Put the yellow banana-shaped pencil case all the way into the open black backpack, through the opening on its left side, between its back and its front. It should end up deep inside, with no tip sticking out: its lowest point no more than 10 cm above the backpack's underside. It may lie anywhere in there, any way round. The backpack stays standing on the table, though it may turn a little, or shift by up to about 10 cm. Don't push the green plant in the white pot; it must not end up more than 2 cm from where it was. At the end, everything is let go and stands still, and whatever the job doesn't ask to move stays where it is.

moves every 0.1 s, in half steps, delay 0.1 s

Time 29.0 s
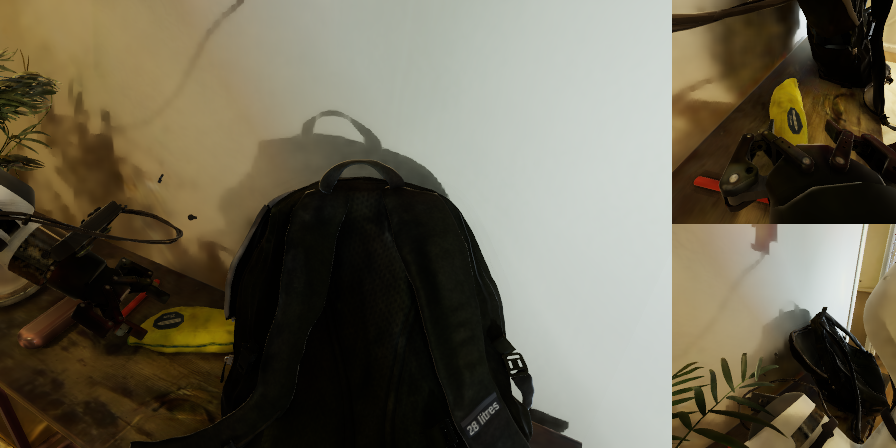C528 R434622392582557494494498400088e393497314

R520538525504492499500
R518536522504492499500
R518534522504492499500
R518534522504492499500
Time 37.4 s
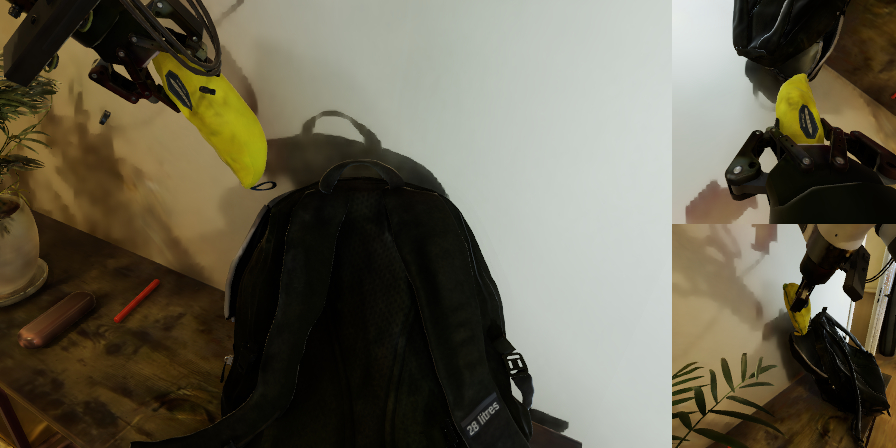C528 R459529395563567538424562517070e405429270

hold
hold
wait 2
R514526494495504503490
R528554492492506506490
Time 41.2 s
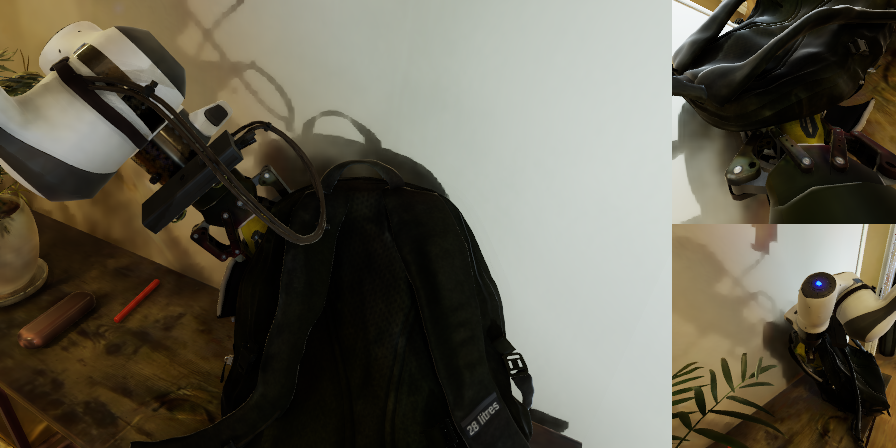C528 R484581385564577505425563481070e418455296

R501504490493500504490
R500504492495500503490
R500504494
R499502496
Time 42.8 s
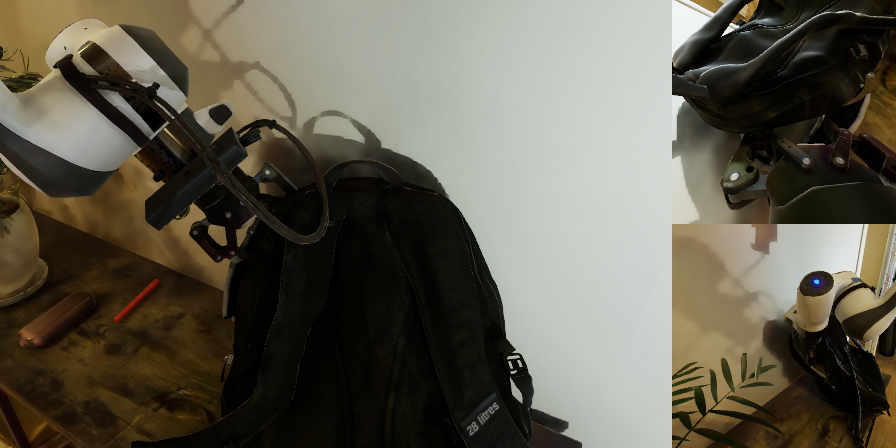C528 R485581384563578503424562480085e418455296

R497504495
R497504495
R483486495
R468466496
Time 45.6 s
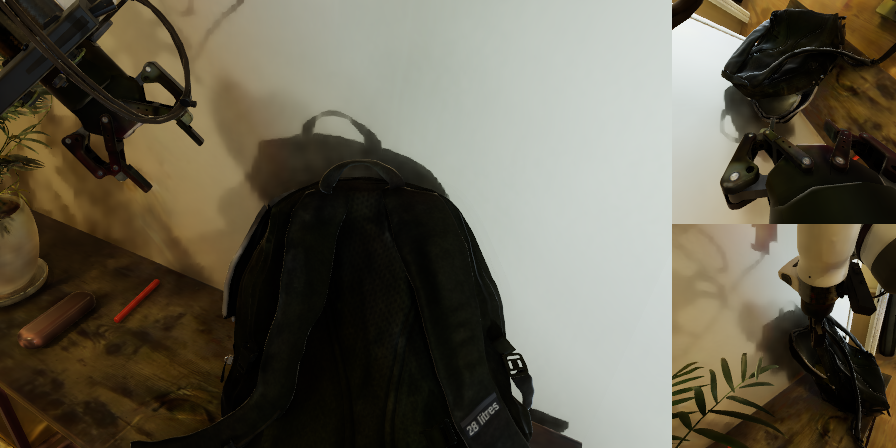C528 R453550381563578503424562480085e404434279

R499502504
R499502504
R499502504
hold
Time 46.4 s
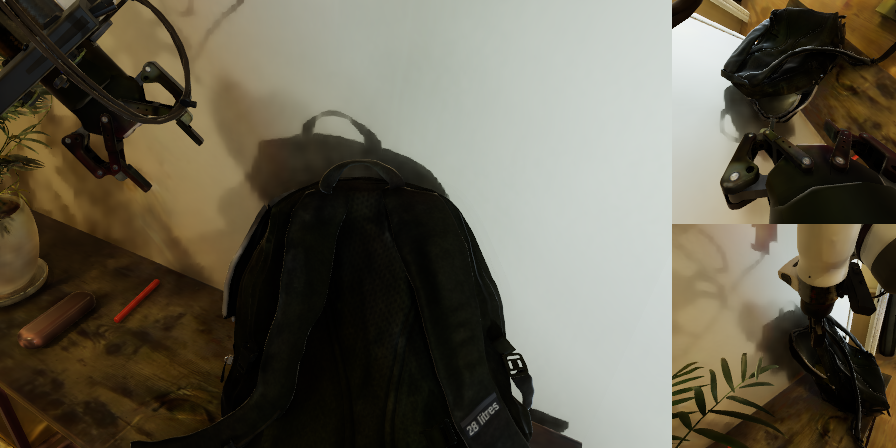C528 R453550381563578503424562480085e404434279

done
